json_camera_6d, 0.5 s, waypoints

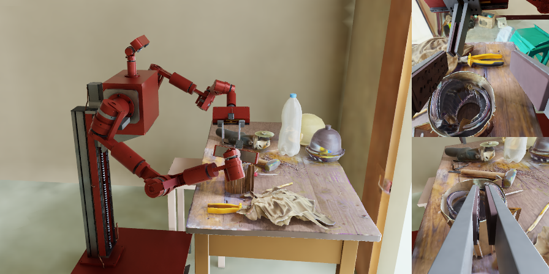R 141 71 1674, 19 4 98, 96 18 -20, 5. L 106 6 1730, -5 76 -65, -100 0 7, 61. Camera 832, 0 -94 -34
{"right": {"position": [0.141, 0.071, 1.674], "rotation": [0.180, -0.984, 0.004, 0.964, 0.176, -0.198], "gripper": 0.005}, "left": {"position": [0.106, 0.006, 1.730], "rotation": [-0.053, -0.653, -0.755, -0.997, -0.002, 0.072], "gripper": 0.061}}

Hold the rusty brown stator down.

{"right": {"position": [0.138, 0.057, 1.688], "rotation": [0.561, -0.826, -0.062, 0.695, 0.510, -0.508], "gripper": 0.034}, "left": {"position": [0.084, 0.020, 1.778], "rotation": [0.065, -0.833, -0.549, -0.918, 0.166, -0.361], "gripper": 0.010}}
